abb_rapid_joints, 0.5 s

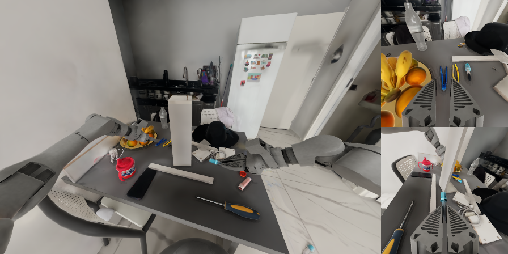R joints -77 -62 31 -140 34 -40 50, 431 -142 119, 44 68 -59, 90 -38 23, 10. L joints 8 54 29 -87 -43 55 -27, 725 287 58, 64 -37 -68, -50 -87 0, 45. Base. Camera 38 26 524, 89 -1 -46, 0 -100 0
T_ROB_R: MoveAbsJ [-76.7,-61.6,30.9,-140.0,34.5,-40.1,49.7], vmax, fine, tool0;
T_ROB_R: g_MoveTo 10.3;
T_ROB_L: MoveAbsJ [8.5,54.3,29.1,-86.8,-43.3,54.9,-27.3], vmax, fine, tool0;
T_ROB_L: g_MoveTo 44.7;
Set_base [0.0,0.0,0.0];

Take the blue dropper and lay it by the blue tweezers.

T_ROB_R: MoveAbsJ [-79.6,-63.2,32.3,-142.5,33.2,-39.1,53.3], vmax, fine, tool0;
T_ROB_R: g_MoveTo 0.0;
T_ROB_L: g_MoveTo 46.4;
Set_base [-0.2,0.1,0.0];
